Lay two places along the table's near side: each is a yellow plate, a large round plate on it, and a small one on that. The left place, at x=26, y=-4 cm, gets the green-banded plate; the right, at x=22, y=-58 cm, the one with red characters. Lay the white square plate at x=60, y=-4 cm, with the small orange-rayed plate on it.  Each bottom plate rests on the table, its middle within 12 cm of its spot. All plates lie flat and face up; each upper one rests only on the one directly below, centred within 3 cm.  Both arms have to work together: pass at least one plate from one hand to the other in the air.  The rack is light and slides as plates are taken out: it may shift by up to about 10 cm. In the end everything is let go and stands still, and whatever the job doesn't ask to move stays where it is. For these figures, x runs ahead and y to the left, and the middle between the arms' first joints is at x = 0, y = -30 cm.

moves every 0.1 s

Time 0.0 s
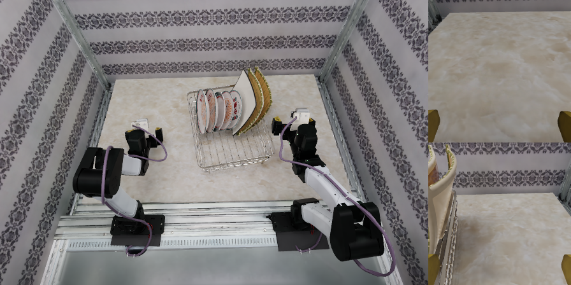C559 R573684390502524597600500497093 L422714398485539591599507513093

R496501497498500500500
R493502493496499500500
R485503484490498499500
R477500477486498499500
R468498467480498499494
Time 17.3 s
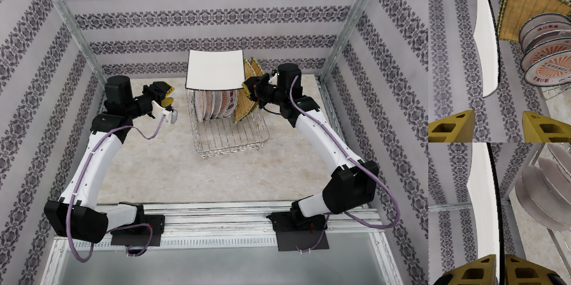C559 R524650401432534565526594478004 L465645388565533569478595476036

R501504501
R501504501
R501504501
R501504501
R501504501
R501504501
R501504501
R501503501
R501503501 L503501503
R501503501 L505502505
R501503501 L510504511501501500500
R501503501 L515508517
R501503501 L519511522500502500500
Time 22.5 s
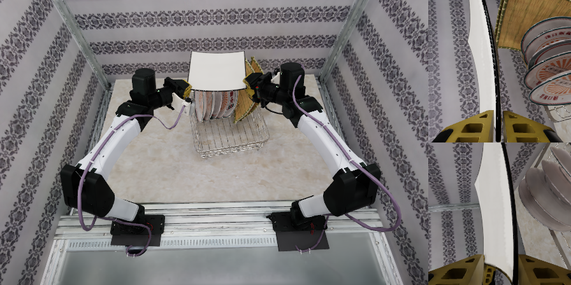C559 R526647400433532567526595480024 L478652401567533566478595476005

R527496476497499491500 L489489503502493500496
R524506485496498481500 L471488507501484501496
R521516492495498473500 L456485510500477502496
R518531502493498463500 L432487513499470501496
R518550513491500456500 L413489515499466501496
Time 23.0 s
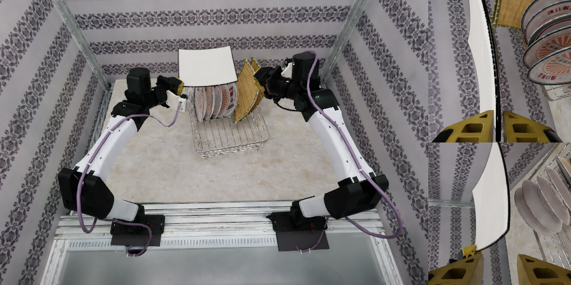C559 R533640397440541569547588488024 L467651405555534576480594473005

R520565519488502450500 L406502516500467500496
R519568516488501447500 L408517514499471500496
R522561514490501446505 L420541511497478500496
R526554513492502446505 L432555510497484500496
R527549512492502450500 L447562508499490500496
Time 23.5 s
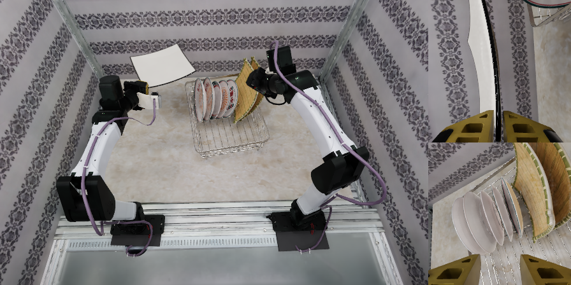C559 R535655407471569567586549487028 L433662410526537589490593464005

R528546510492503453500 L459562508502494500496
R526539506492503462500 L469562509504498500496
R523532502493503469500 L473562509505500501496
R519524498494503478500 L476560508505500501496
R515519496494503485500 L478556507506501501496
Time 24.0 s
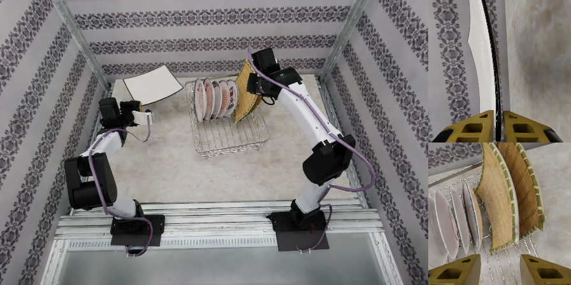C559 R539662411496574567598517487028 L420690412521540589494591460005

R512517495493503489500 L482554506507501501496
R509518495493503492500 L484553505507501501496
R508518495493502493500 L488547503507501502496
R507520495492502493500 L489541501507502502496
R506519495493502494500 L492527499507502502496
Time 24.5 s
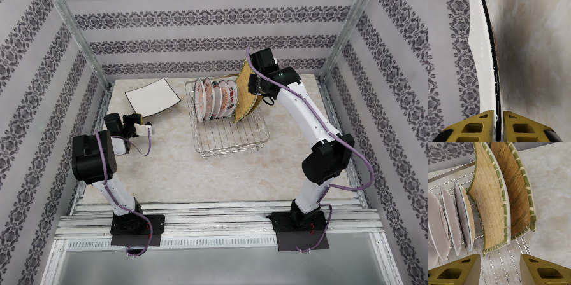C559 R541664410501576565598512485028 L414713414521539590494592461005

R504514495494501495500 L494517498506501501496
R503506496497501498500 L497507497505501501496
R502501498 L500504496503501501496
L500505494
L500509492
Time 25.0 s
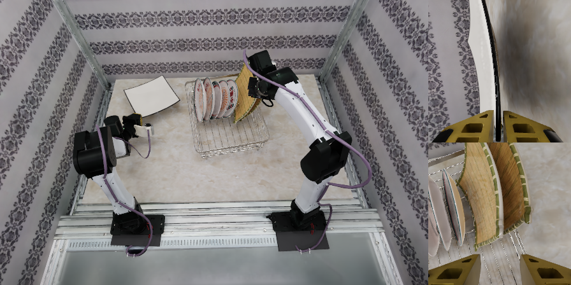C559 R542667409504578562598507484028 L413713416521534592492594467005

L500511491
L500511491
L500510492
L499508495
L499505497
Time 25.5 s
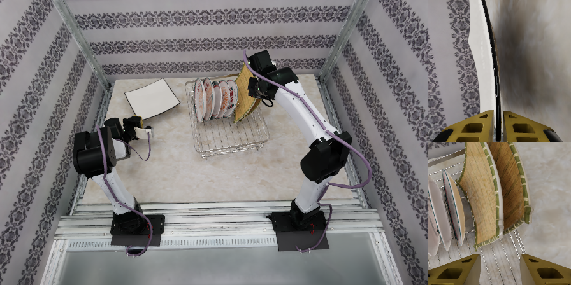C559 R542666409504578562598507484028 L413715414521535591492594466005

L499502499
hold
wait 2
R500502502 L500504500
R499505505 L500508500
R499512510501500500500 L501515499500499500496
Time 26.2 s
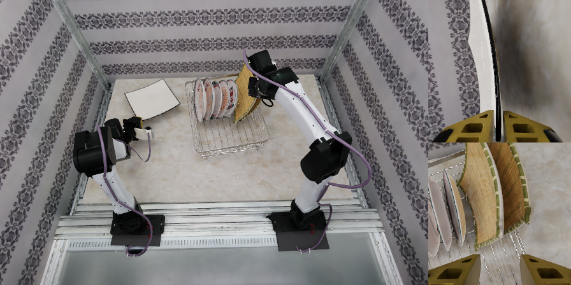C559 R542666409504578562598507484028 L413717414521535591492594466005

R498518515 L501520498499498500496
R497526520 L501522499
R498533523499499499500 L500520500
R501535523 L500513502501498502496
R502532523 L499508502501498502496
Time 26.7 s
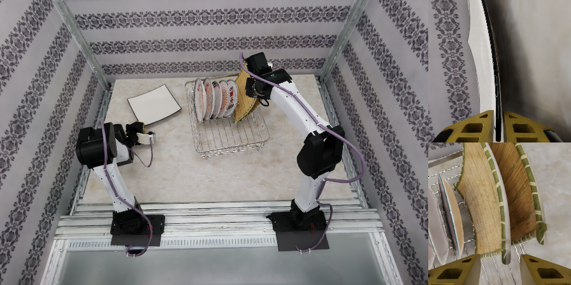C559 R541674416505578562598507483028 L413725413521536591492593465005

R501526518500498499492 L500506501498497502514
R500522516501498500492 L499505501496497502505
R499519511500498500495 L499506498494497502511
R499517509 L497510496490497502505
R500514506 L496509490489497502506
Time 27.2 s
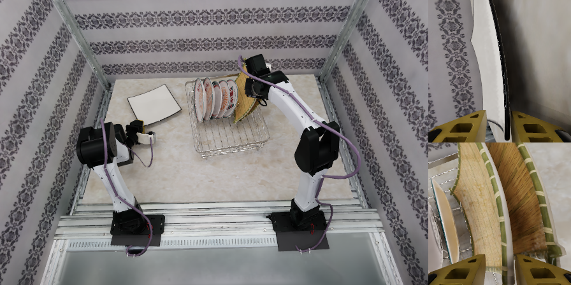C559 R541678420506577563598507483021 L413724413521534592490594467017

R500513504 L495509485488496501500
R500511503 L494506476488496501500
R500511503 L492507466486496500500
R500511502 L490506462486496500500
R500511502 L491501464486497499500
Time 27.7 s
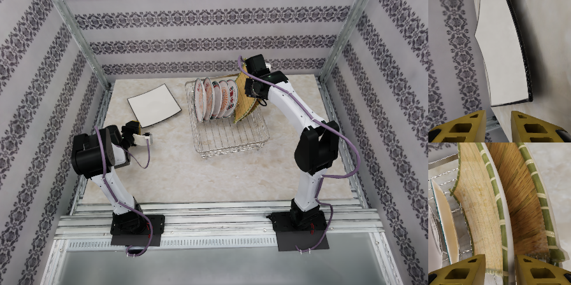C559 R541678421506577564598507483021 L410717407518534592487594467017

R500511501 L497504469486499498500
R500508501 L501511473485500496500
R499505500 L504523477483500495500
L505530479482499495500
L505531481483499495500
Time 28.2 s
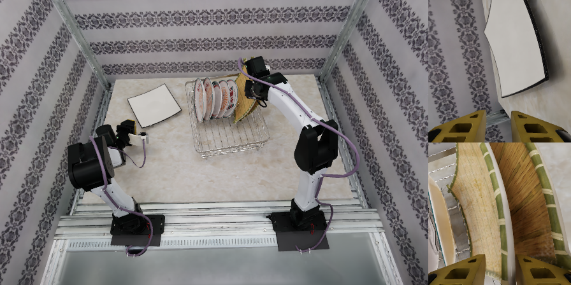C559 R541681421505578562599507485021 L409711404518534592486594468017

L504529483484498496500
L504526484486498496500
L503525484486498496500
L503524486487498496500
L502522489488498497500
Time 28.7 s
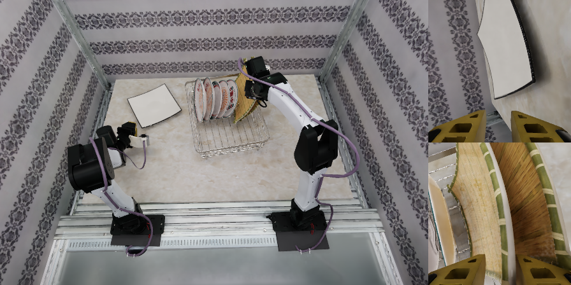C559 R541681421505578562599507485021 L409713402518538591487592464017

L501520491489498497500
L501517492491499498500
L501512494493499498500
L501508496496500499500
L501504498
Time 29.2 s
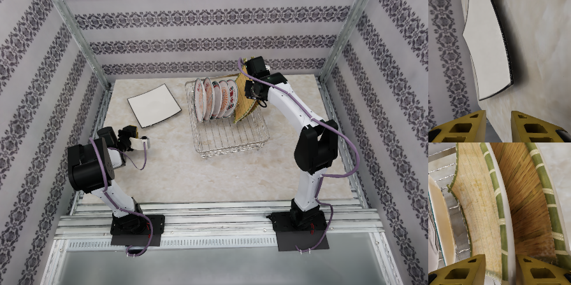C559 R541681421505578562599507485021 L409718400518545587490589456017

hold
hold
hold
hold
R500499500500500500480
R500499500500500500480
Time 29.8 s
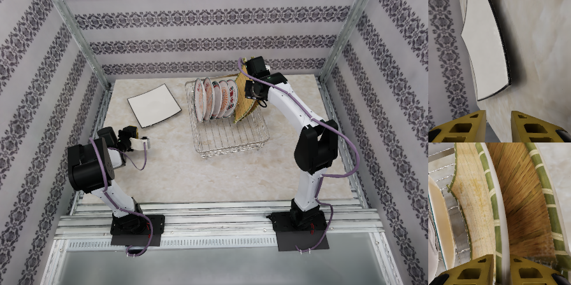C559 R541681421504578562599507485009 L409718400518546587490589455017

R500499500500500500493
R500499500500500500493
R500499500500500500493
R499496499501500498493 L501492498
R498493499501500497493 L501484495502500500500
R496485499502500492493 L503465487503500499500
R495477499502501488493 L504452481503500498500
R492467499504501483493 L506437473503500497500
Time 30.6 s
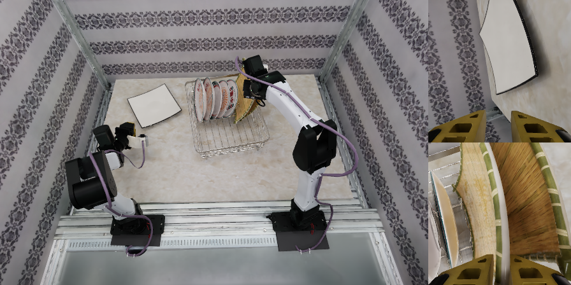C559 R539679420507578562599502486008 L410704397517539590487592463017

R494461499506502480493 L507432468502501495500
R500453499509503482493 L508432465500502493500
R504445500513504484493 L509431467499502492500
R512436500517505490493 L509433468498502492500
R515431500520506494493 L511437469497502491500
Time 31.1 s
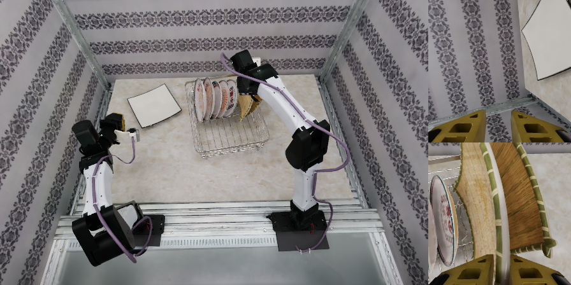C559 R537670419519574564598485487008 L412671385516529594486595474017

R517423498523507500493 L509448472496502491500
R519408494527508506493 L509457475496502491500
R522396492531510511493 L507472481495502491500
R523388491533511515493 L506480486496502492500
R520398492531510516493 L505489491496502493500
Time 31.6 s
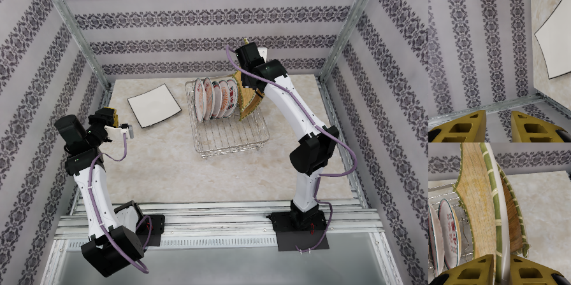C559 R540654417518566573598492483008 L414657377518528594490596473017

R518413494527510516493 L504492495497501495500
R516434497521509513493 L503492497499501496500
R513446499518508510493 L503490498500501496500
R511452499516507508493 L502490498501501497500
R510455498516506508493 L502489499501501497500
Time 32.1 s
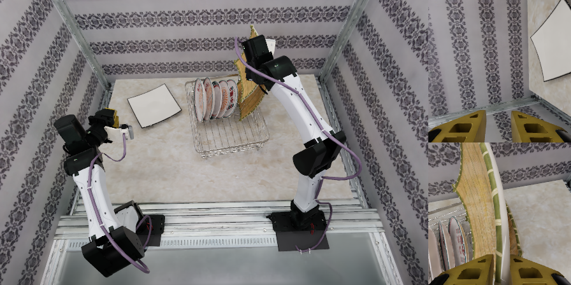C559 R542647416517561577598499480008 L414657376519530593492595471017

R509454499516506507493 L502490499
R509454499516506507493 L501494499
R509455499515505507493
R508461499514504506493
R505473500510503504493
